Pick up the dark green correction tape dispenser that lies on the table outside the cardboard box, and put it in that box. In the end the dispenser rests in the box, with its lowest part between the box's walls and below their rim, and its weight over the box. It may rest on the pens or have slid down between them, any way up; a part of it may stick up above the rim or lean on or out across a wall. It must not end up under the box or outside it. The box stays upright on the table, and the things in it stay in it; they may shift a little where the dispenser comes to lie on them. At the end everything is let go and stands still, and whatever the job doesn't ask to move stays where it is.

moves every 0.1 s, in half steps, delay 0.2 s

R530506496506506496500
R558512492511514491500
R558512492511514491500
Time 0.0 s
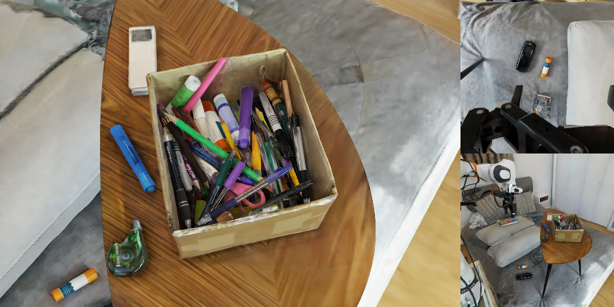C563 R400604294496598479418509557084e362523197

R573516485513516491500
R581516480515516489500
R585516480515516487500
R592518475515516487500
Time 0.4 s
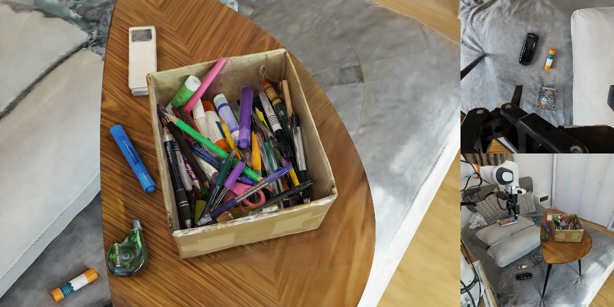C563 R408606294497599484422507562084e363523196

R594518475517516487500
R590516475515516487500
R592516475517516487500
R594516475517514487500
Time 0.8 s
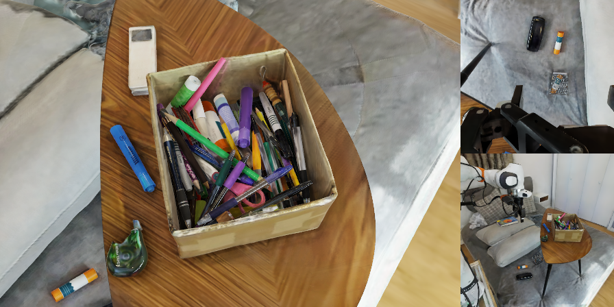C563 R421609292500600491428506569084e363523195

R591516477515514487500
R590518475515514487500
R593520477515514487500
R589520480515512489500
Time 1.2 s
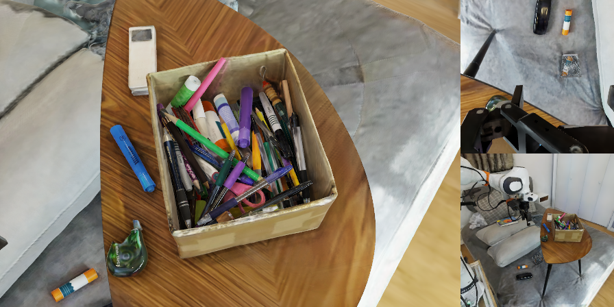C563 R434612290505600498434504575084e364523195

R593526479513512489500
R593528481513512489500
R589530484513512489500
R567524487509508491500
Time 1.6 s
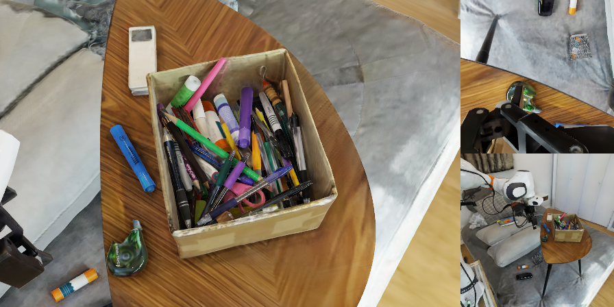C563 R447615288510599505441502581084e365522195

R557522488506502494500
R549518490
R547516491
R545514491
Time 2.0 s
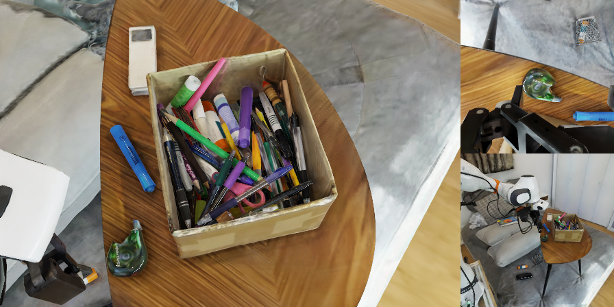C563 R456618286513599509445499584084e368522196

R542512493
R538508495
R536506497
R536504497
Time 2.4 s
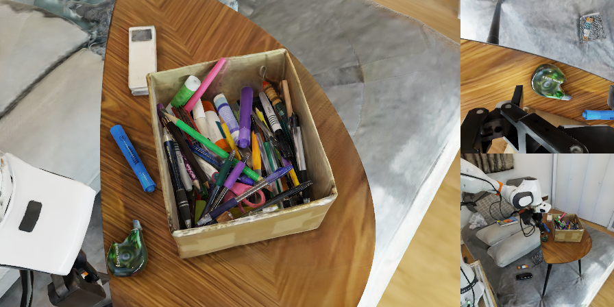C563 R460621285513599509445499584084e370523198

R536504497
R534502498
R530500498
R524498500
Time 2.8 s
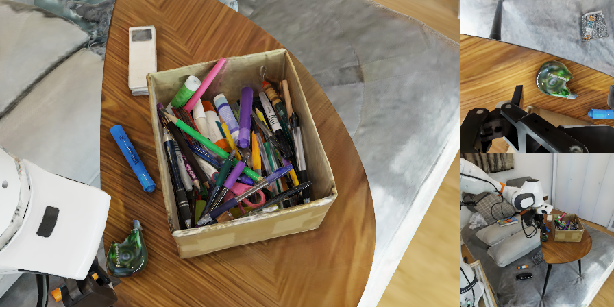C563 R463622285513599509445499584084e372523199

R520496501
R518496501
R518496501
R516496499
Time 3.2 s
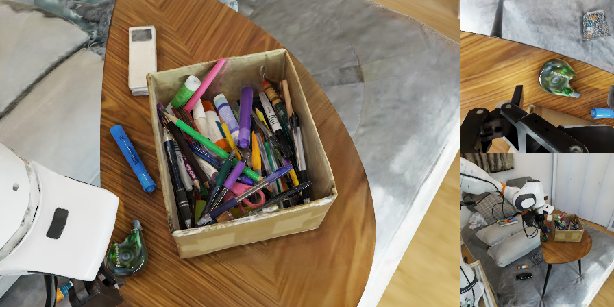C563 R464623285513599509445499584084e372523200

R512498499
R506500500
hold
hold
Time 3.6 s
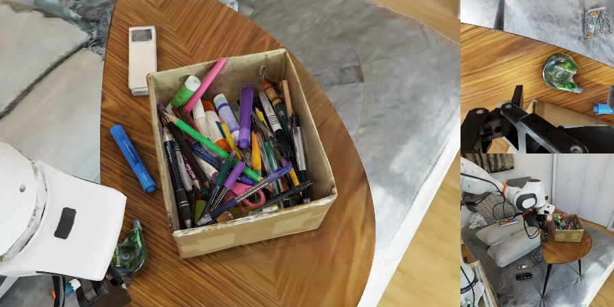C563 R466622284514598510444500583084e373523200

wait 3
R498526506
R497546510
R497562512
R493554509
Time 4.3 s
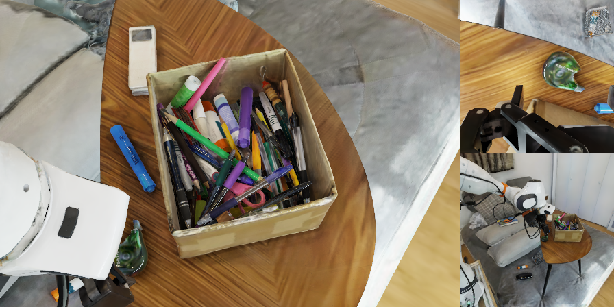C563 R467623285515598510444500583084e374523201

R494550506
R494540504
R494534502
R494532500
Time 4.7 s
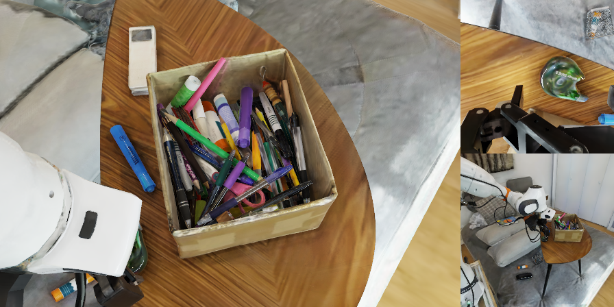C563 R467631286514599510443500582084e377524204

R492528501
R492526501
R492526501
R492524501
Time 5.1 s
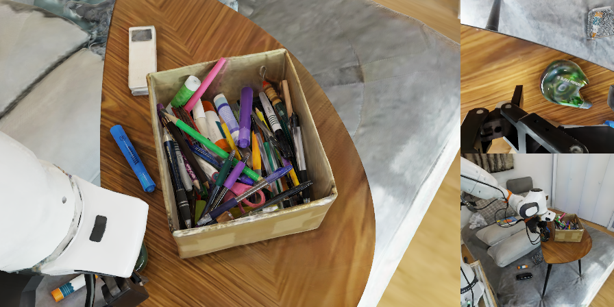C563 R468635287514598510443500582084e379524206

R492522501
R490516499
R490510499
R490506497
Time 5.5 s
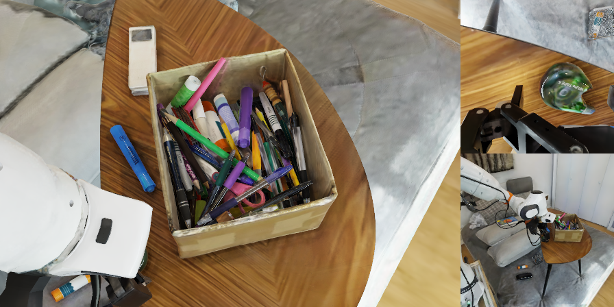C563 R468638287514599510443500582084e380524207

R490504497
R490504497
R490504497
R492502499
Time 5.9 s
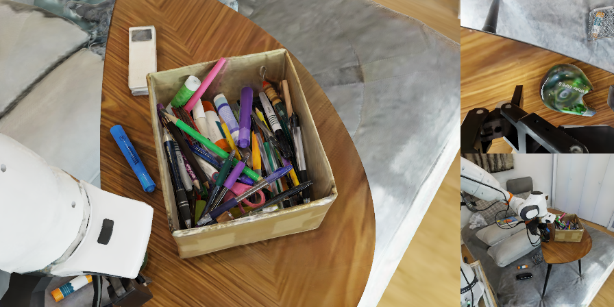C563 R468638287514599510443500582084e380524207

R494498498
R496496498
R496494498
R496494498
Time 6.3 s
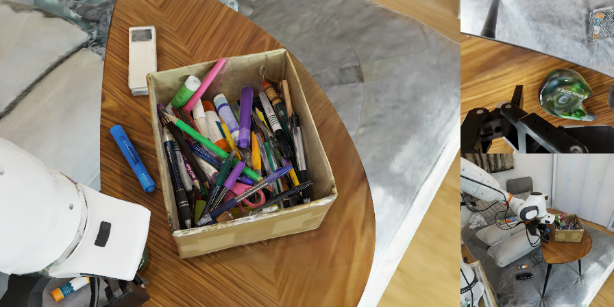C563 R467639287514599510444500583084e380524207

R498496498
hold
hold
hold
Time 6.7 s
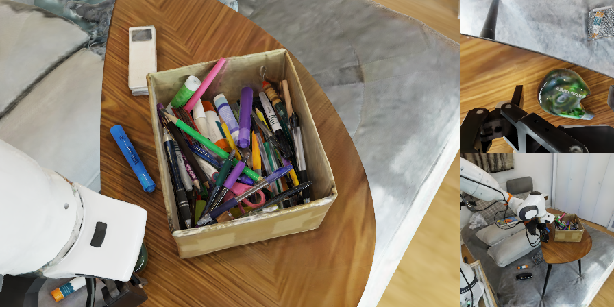C563 R467638287515598510444500583084e380524206

hold
R500502500498500500460
R500502500498500500460
R500502500500500500460
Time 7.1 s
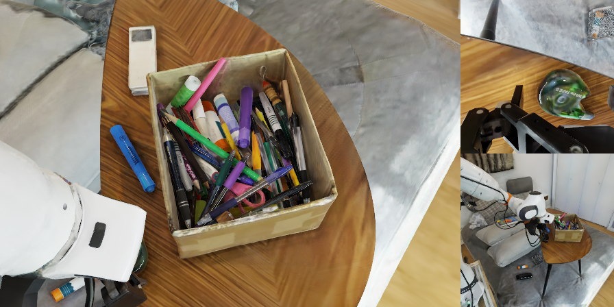C563 R467638287515598510444500583083e379524206

R500502500500500500460
R500502500500500500460
R502502500500500500460
R502502500500500500460
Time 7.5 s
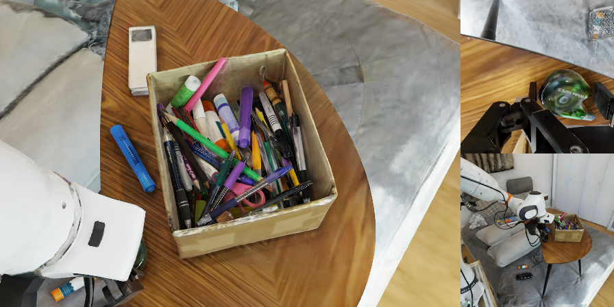C563 R467638287515598510444500583057e379524206

R502502500500500500460
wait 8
R498476498
R496452496
R494408494
R489366491
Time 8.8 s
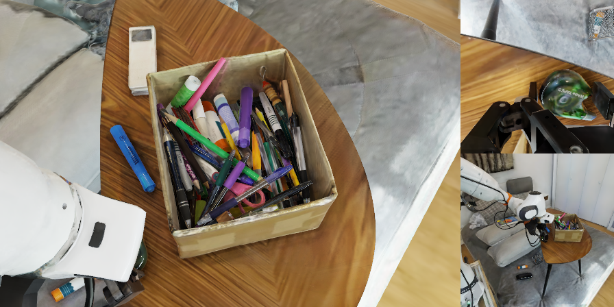C563 R467638287515598510444500583057e379524206

R485338489
R483326487500500502490
R503344510
R523366536500498506490
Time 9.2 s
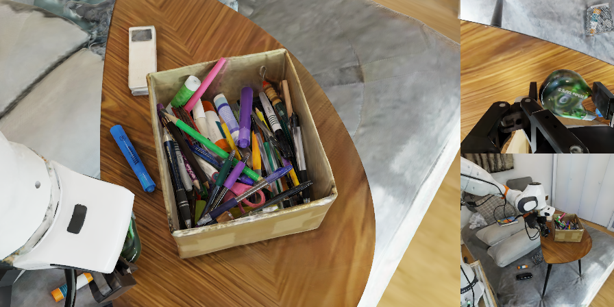C563 R467623286516598510445501583057e375523202

R543414561498498506490
R556456580499498508490
R565488590499498510490
R567504595497498510490
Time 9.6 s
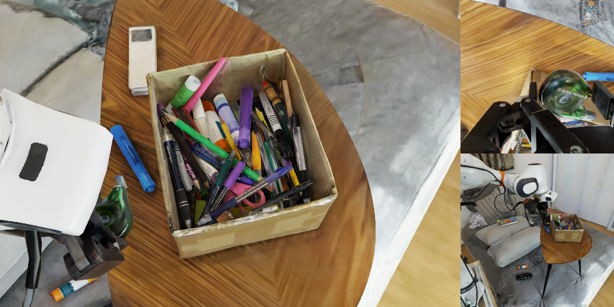C563 R471603290517598511445500584057e374523201

R567504597499498510490
R565498598499498510490
R565492598501498508490
R563488598501500508490
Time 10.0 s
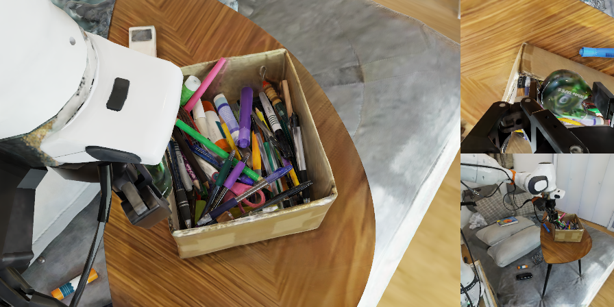C563 R481605301516598510445501583057e385526211

R563488598501500508490
R561500596501500510490
R559512594501500510490
R555520588501500508490
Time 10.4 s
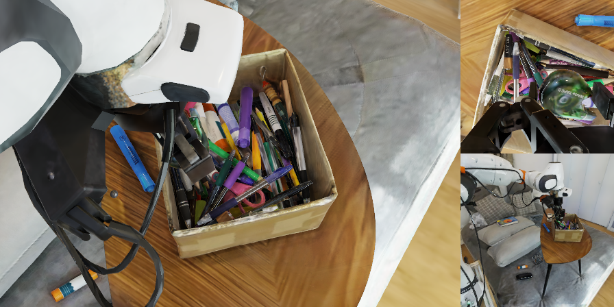C563 R489605311515598510444500583057e394532220

R539516571503500508490
R528522556503500508490
R517522541503500508490
R508522533503500508490
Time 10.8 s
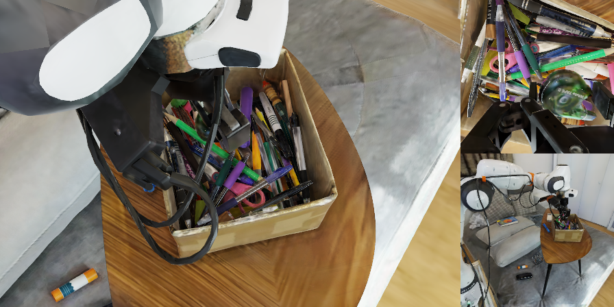C563 R497609321514599509444500583057e403539229

R504518528503500508490
R500514526503500508490
R498508524504500506490
R498506524504500506490
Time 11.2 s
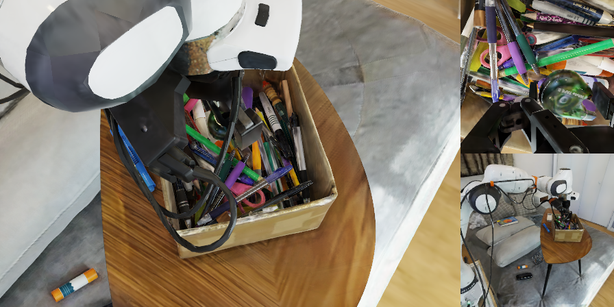C563 R500615324514599509444500583057e407544233

R498506522504500506490
R500506524504500506490
R500506524504500506490
R500502522506500506490
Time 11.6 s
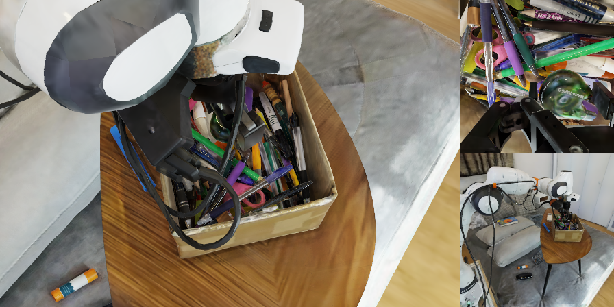C563 R501617325513599508444501583057e408545234

R497496520506500506490
R495490518506500506490
R495488518506500504490
R493490519506500506490
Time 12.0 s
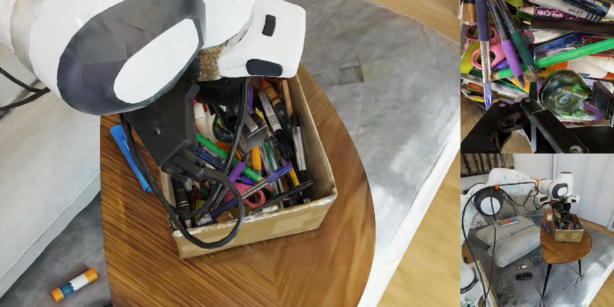C563 R501619325513599508444501583057e409546235

R493490519506500506490
R495492514504500504490
R497494508
hold
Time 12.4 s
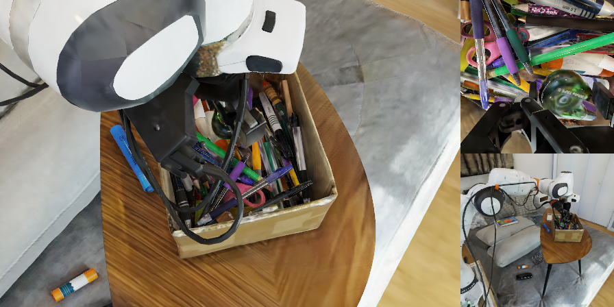C563 R501618327512599509444499583057e409547235

hold
R498500494
R498500494
R498500496
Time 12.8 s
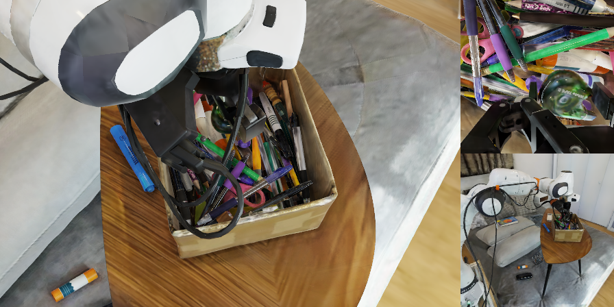C563 R501618328511599510444498583057e409547235

hold
hold
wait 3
R500498498500500500527
R500498498500500500527
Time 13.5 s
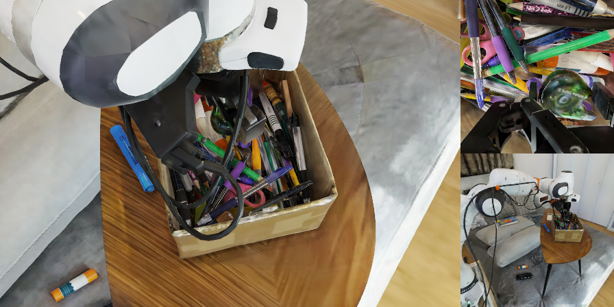C563 R501618328511599510444498583057e409547235

R500496498500500500527
R500494498500500500521
R498484496500500500513
R496472496500500500505
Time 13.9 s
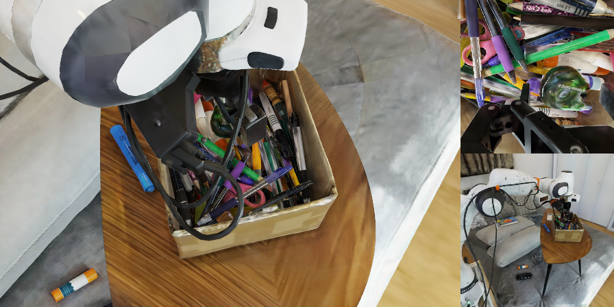C563 R501618328511599510444498583075e409547235

R493440492
R489410489
R485384485
R485368481
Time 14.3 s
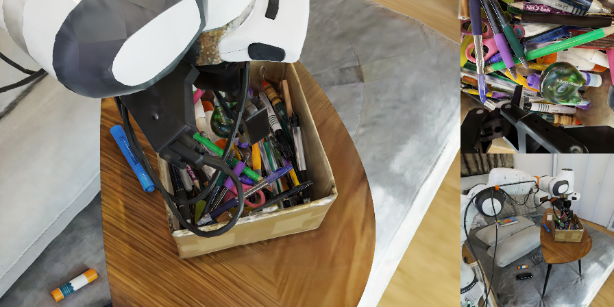C563 R500614328511599510444498583084e409547235

R489404487
R493444492
R500484498
R502506500
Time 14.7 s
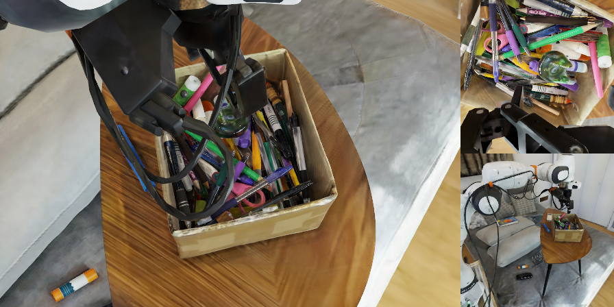C563 R498596326511599510445498583084e408545234

R502510500
R504508500
R502506500
R502504500
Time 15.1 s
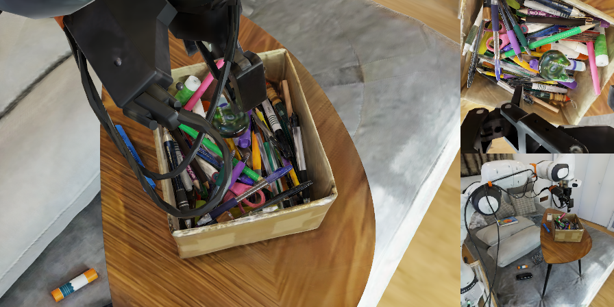C563 R498595325511599510445498583084e408545234

hold
hold
hold
hold
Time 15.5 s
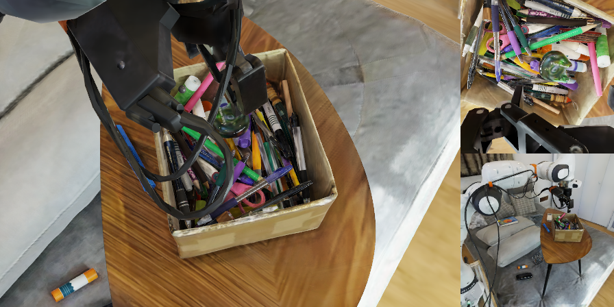C563 R498596325511599510445498583084e408545234

hold
hold
hold
hold
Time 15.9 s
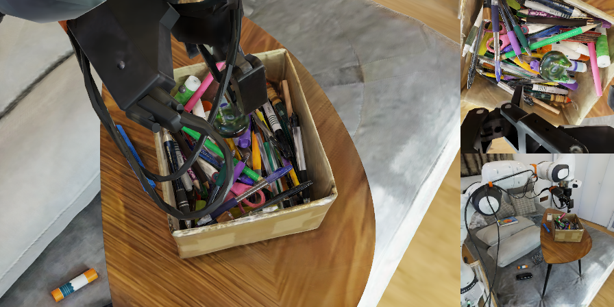C563 R498596325511599510445498583084e408545234

hold
hold
hold
hold
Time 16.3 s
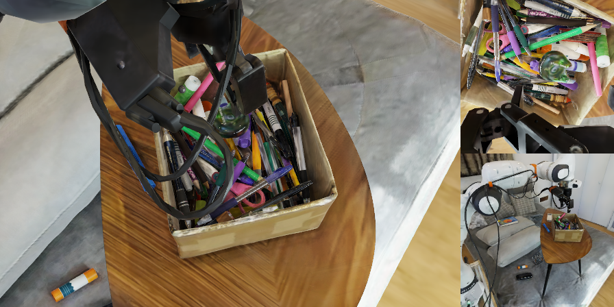C563 R498596325511599510445498583084e408545234

hold
hold
hold
hold
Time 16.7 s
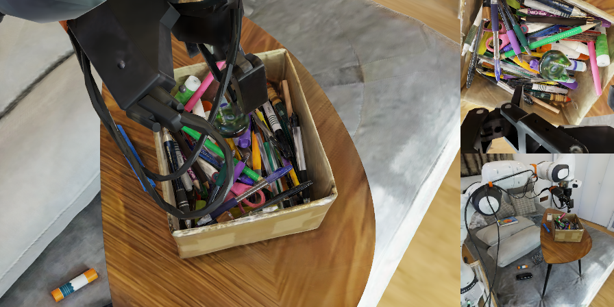C563 R498596325511599510445498583084e408545234

done
